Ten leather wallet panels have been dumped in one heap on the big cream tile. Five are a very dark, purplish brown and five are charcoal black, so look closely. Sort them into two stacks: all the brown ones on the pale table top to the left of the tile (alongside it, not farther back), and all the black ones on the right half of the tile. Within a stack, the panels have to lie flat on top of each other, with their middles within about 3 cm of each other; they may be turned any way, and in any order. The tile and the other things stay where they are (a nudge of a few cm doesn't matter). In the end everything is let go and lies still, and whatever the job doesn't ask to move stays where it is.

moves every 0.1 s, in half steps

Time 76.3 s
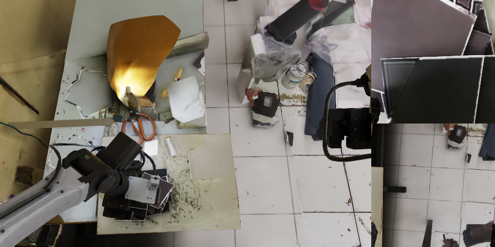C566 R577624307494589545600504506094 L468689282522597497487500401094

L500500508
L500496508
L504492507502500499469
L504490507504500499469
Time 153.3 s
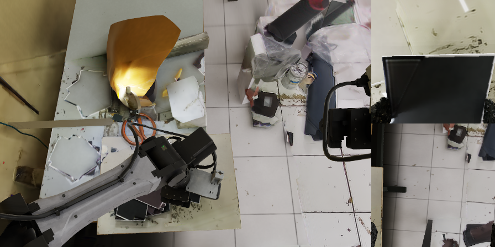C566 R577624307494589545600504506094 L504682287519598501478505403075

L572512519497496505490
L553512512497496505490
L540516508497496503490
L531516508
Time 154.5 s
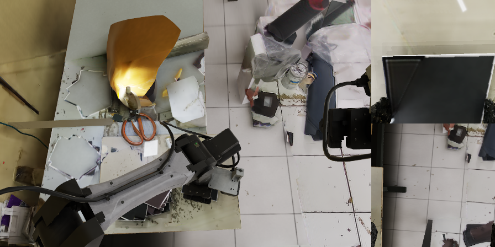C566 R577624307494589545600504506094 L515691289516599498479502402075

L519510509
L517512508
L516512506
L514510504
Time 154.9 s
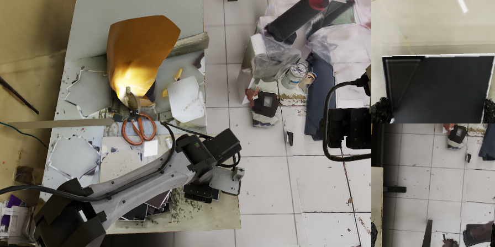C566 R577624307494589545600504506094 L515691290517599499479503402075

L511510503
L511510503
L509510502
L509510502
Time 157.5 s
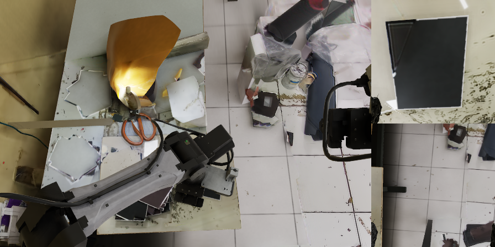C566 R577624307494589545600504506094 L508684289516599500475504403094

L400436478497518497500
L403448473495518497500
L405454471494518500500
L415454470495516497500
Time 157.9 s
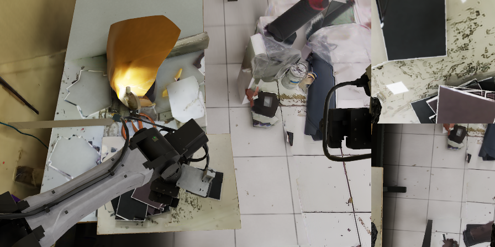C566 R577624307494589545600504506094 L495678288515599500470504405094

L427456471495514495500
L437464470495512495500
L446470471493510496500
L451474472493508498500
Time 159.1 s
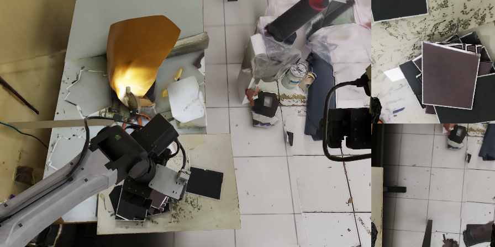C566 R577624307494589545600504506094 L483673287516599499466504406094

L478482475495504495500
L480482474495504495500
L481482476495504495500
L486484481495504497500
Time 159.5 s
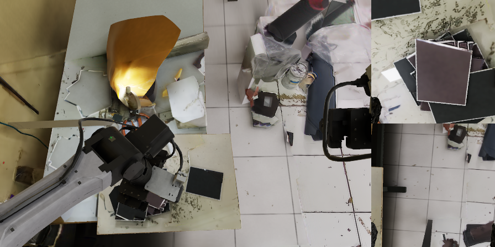C566 R577624307494589545600504506094 L481671285517599498465504406094

L492490488
L495500491
L496502495
hold
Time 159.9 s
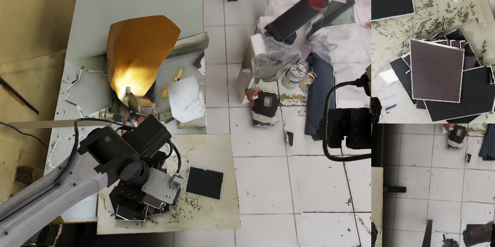C566 R577624307494589545600504506094 L480671284517598496464502407094

hold
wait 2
L505520503
L509538502501498504500
L511562503502498506496
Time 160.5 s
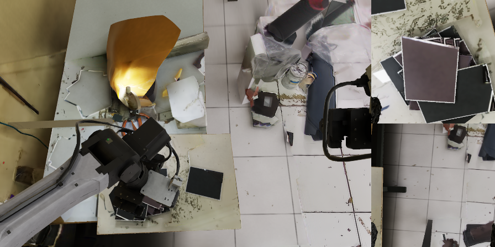C566 R577624307494589545600504506094 L479673282515599494464499407093

L518570512504496505500
L519574517504496507500
L520562519504496507500
L518556520506496507500
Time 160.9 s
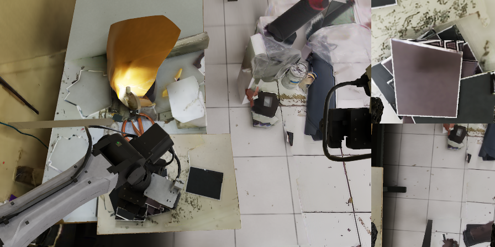C566 R577624307494589545600504506094 L479681282513599492464497407090

L516550518507496504500
L513550515507496504500
L512548513505496505500
L512538513505496505500
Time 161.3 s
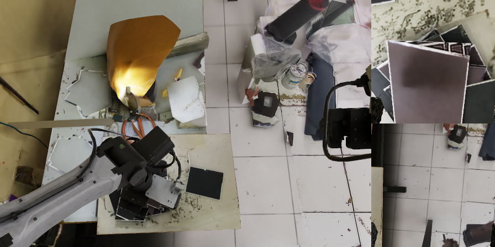C566 R577624307494589545600504506094 L479684282513599493465498406090

L513538515505496505500
L512538513505496505500
L510542512504498505500
L509542510504498505500
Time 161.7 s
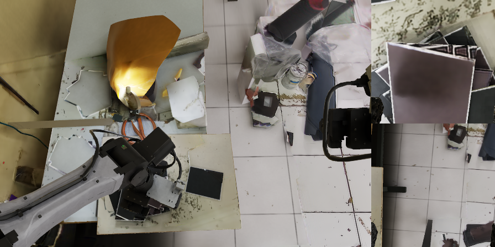C566 R577624307494589545600504506094 L480687283513599493465498406090

L510538512505498505500
L510534512505498505500
L510530512505498505500
L509526510505498505500
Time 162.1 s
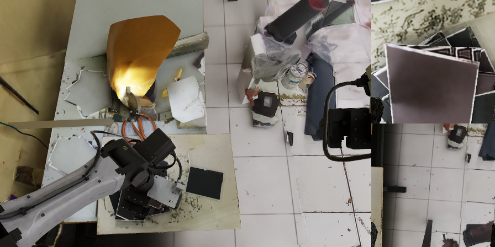C566 R577624307494589545600504506094 L480688283514599493465499406090

L507526509504498505500
L507526509504498505500
L507524509504498505500
L507520509504498505500
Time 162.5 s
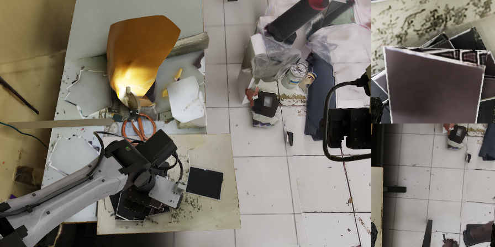C566 R577624307494589545600504506094 L480690283512599494465499406090

L504512507
L504504505
L501502504
L503502503
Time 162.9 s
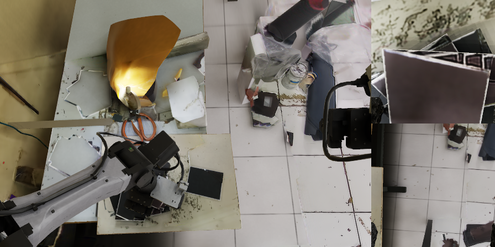C566 R577624307494589545600504506094 L480691284511599495466499406090

hold
L501500502500498500472
L501502502500500500472
L501500502500500500486
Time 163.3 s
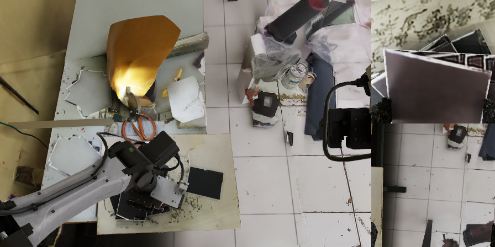C566 R577624307494589545600504506094 L480691283511599494466498406073

L501500502500500500489
L501500502500500500489
L501500502500500500489
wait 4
L498482501
L494464502
L471446506502486499490
L443434506502472499490
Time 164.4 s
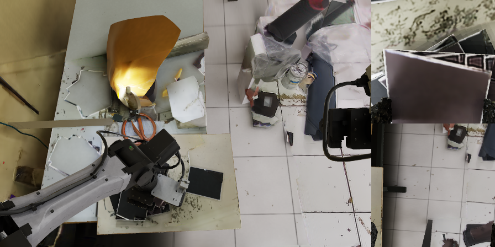C566 R577624307494589545600504506094 L480690285511599496468500405073

L414434503500460500490
L399434501502452499490
L418452488498464501490
L416468482496464501490
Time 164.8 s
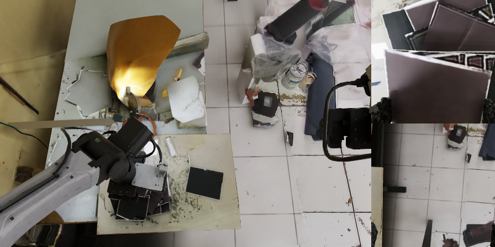C566 R577624307494589545600504506094 L469683289513599501489503401073

L412476483496462501490
L422478482498468501490
L422474489499464498490
L420478489499462496490
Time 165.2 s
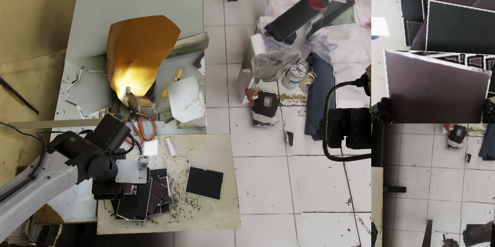C566 R577624307494589545600504506094 L458682290512599503507502400073

L428482487499468496490
L426484488501466496490
L426486490503464495490
L437486491503468495490
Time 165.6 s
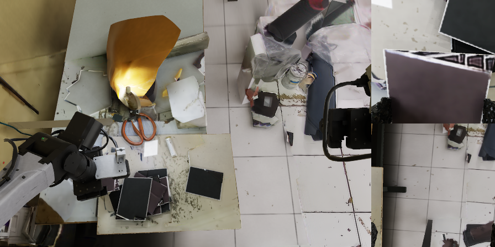C566 R577624307494589545600504506094 L445683291511599504526501403073

L435490498504466493490
L434496500506464492490
L443496497506470492490
L444502501507468490490
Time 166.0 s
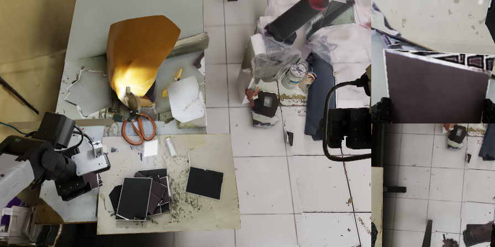C566 R577624307494589545600504506094 L433685292510599505543500410073

L449504504509468489490
L455504502509470489490
L468506503509476489490
L481508505509484489490
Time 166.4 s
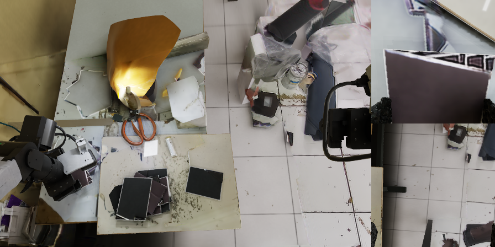C566 R577624307494589545600504506094 L425689293510599507556501417073

L485510504509486489490
L490512503507490490490
L498514499506494490490
L503514497504496491490
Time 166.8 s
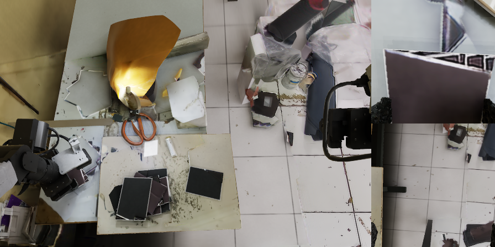C566 R577624307494589545600504506094 L421692294510599510560502420073

L505510496502498491490
L507510496502500491490
L507512494502500491490
L508510492502500491490
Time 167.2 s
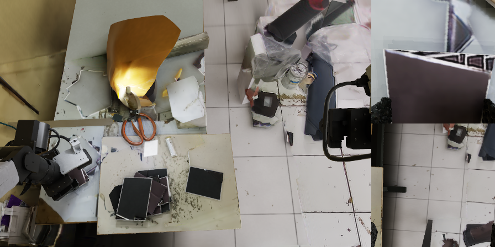C566 R577624307494589545600504506094 L421694294510599510561502421073

L508510492502500491490
L509508493502500493490
L509504493502500493490
L508500492502500491490
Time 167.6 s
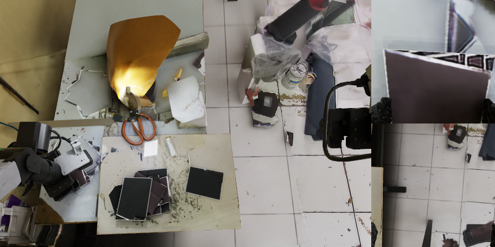C566 R577624307494589545600504506094 L421696294510599511561502421073

L508498492502500493490
L507498490500500492490
L507498490500500492490
L506494492500500494490
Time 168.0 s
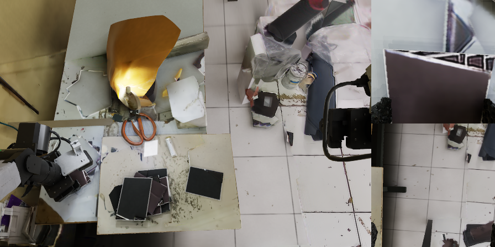C566 R577624307494589545600504506094 L422696294512599510562501421073

L505494496
L504492499
L502492499
L500492500
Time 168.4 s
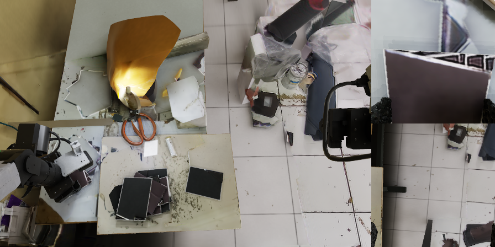C566 R577624307494589545600504506094 L422696294514598511562500421073

L500494500
hold
hold
hold
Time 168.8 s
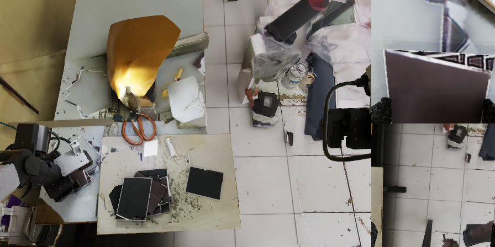C566 R577624307494589545600504506094 L422695294514598512562501421073

L499500498500502500514
L499500498500502500512
L499500498500500500508
hold
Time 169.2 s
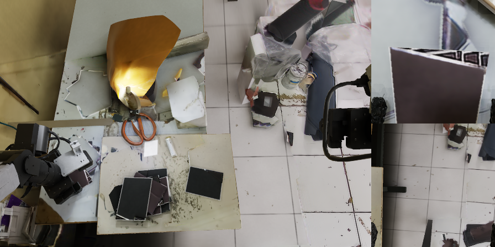C566 R577624307494589545600504506094 L422695294514598512561501421085

hold
hold
L503482497500498500504
L505464496500494500500
L521450492498478501508
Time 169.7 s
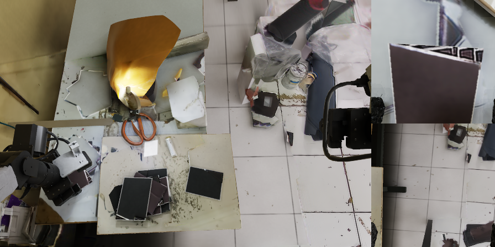C566 R577624307494589545600504506094 L422693293514598512562501422090

L535444492499464502506
L548444495499450502500
L550448494499442504500
L554452491498436507500
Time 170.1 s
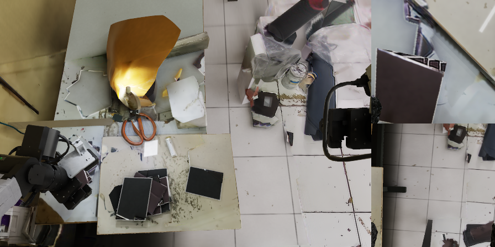C566 R577624307494589545600504506094 L431686290513598513574499433094

L556454493500432506500
L562454491502432508500
L564454492504432507500
L548460499504442507500
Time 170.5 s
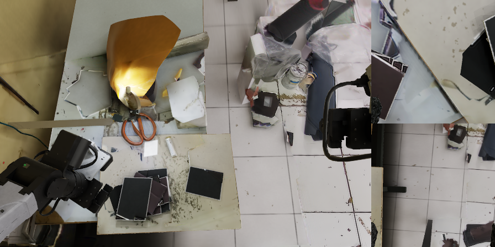C566 R577624307494589545600504506094 L444681286508599514588499452094

L548460501506444507500
L553460497508448506500
L565460494508450506500
L565464494508456506500
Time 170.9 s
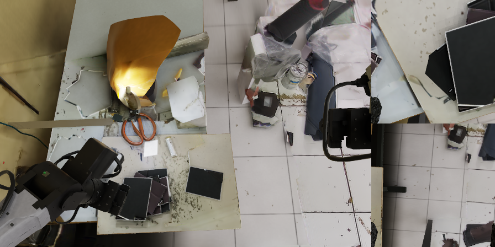C566 R577624307494589545600504506094 L454676282506598516595499468094

L552470500506460507500
L540478503505464509500
L531482506505470509500
L527484509505476509500
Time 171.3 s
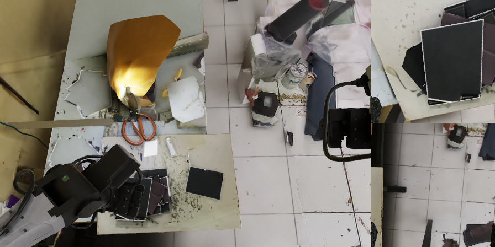C566 R577624307494589545600504506094 L462672280504599516598500480094

L518488512507482509500
L514490513507486509500
L513490511507488509500
L518488512506490507500
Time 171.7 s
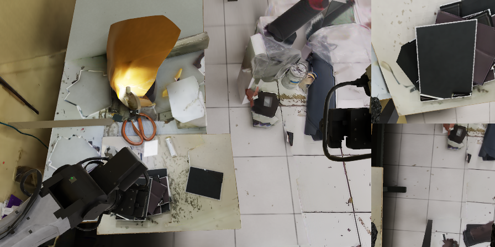C566 R577624307494589545600504506094 L464671279503599516599500484094

L520488513508492506500
L518488514508492506500
L516490514507492509500
L513492515507492509500
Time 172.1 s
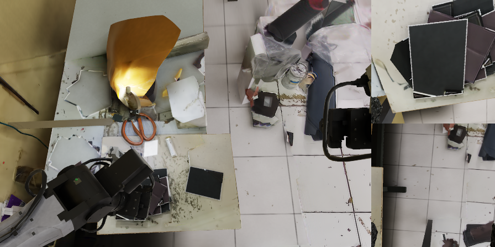C566 R577624307494589545600504506094 L466670279503599516599500485094

L509496516507494509500
L504496515507494509500
L505496517508496508500
L505496517508496506500
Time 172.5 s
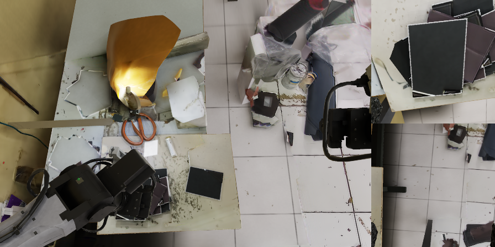C566 R577624307494589545600504506094 L466670279502599516599500486094

L505496517508496506500
L504496515505496505500
L503498510505496505500
L499498504
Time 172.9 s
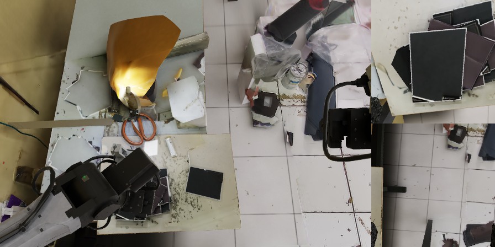C566 R577624307494589545600504506094 L467669280499598519599503487094

hold
hold
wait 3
L501520504
L505542509501500496500
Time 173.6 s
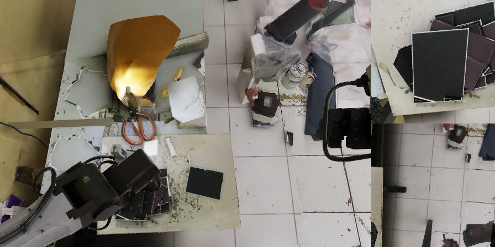C566 R577624307494589545600504506094 L467670280498598519599504488094

L505568511502498493500
L507584509502498493500
L508580512504498491500
L513556517505498488500
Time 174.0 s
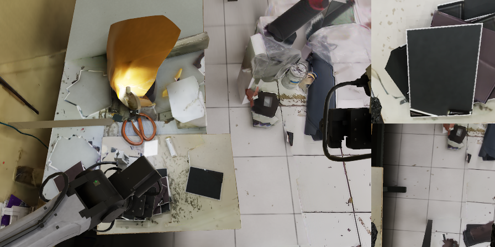C566 R577624307494589545600504506094 L466680280497598519599505488094

L514546519507498488500
L513542515506498490500
L509544510502500493500
L504542507500500494500
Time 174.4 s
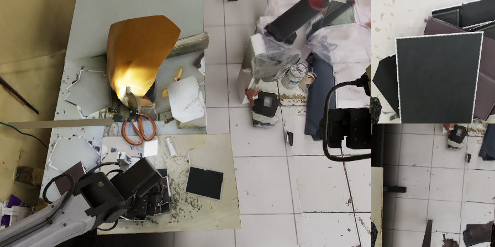C566 R577624307494589545600504506094 L467685281500598520599503489094

L504532507502500493500
L504528505500500494500
L503530503
L501532502
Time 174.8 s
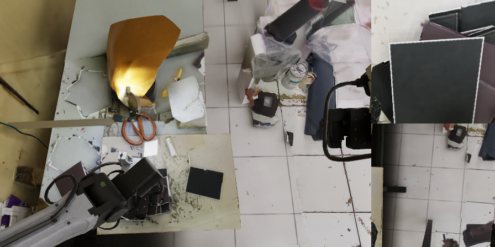C566 R577624307494589545600504506094 L468687282501598521599502489094

L500534500
L500532500
L500526500
L500520500
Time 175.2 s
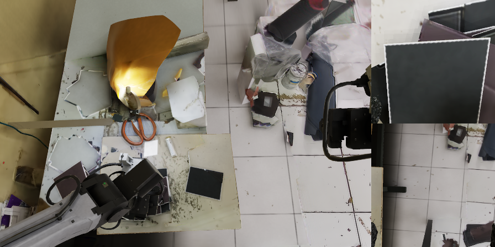C566 R577624307494589545600504506094 L468689282501598521599502490094

L499518498
L498516499
L498516499
L499514498
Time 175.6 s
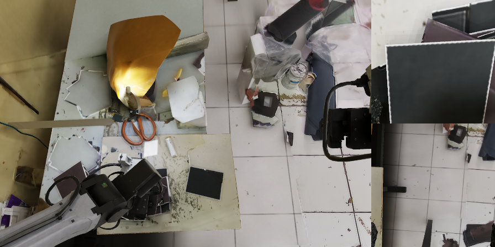C566 R577624307494589545600504506094 L467691282501598521600501490094

L504508499
L506504498
L503504497
L503504497
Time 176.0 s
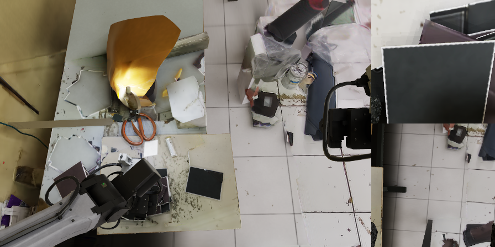C566 R577624307494589545600504506094 L468691283502598521599500490094

L501502496
hold
hold
hold
L499502498501500502473
